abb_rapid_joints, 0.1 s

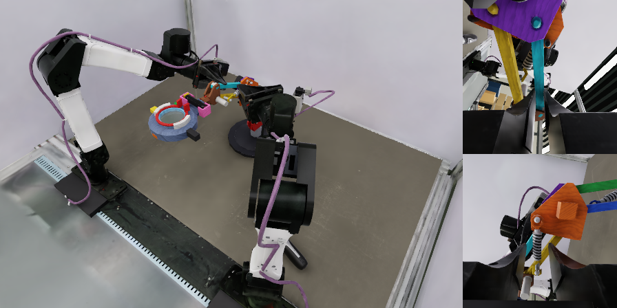R joints 28 90 46 48 -25 83, 351 -2 276, 59 80 6, 14 -3 -99, 34. L joints -15 90 60 19 67 -102, 315 44 300, 12 -99 -8, 41 -3 91, 11. Camera -230 -399 776, 54 42 -73, 60 -80 -1
T_ROB_R: MoveAbsJ [28.0,89.6,46.1,48.0,-25.2,83.2], vmax, fine, tool0;
T_ROB_R: g_MoveTo 34.0;
T_ROB_L: MoveAbsJ [-15.1,90.4,59.6,18.6,67.1,-102.3], vmax, fine, tool0;
T_ROB_L: g_MoveTo 11.3;

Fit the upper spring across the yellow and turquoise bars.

T_ROB_R: MoveAbsJ [23.1,83.0,39.8,47.7,-29.8,82.3], vmax, fine, tool0;
T_ROB_R: g_MoveTo 34.2;
T_ROB_L: MoveAbsJ [-15.2,90.2,59.5,18.1,67.2,-102.1], vmax, fine, tool0;
T_ROB_L: g_MoveTo 0.0;
